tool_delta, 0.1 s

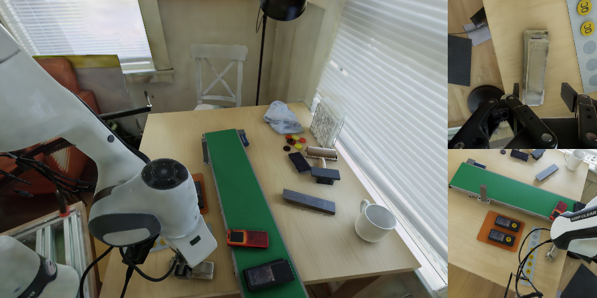R -99 601 225, 0 100 -1, 6 1 100, 60. Camera 679, -1 68 74, 100 2 0

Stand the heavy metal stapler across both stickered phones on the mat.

R505497506499500502499
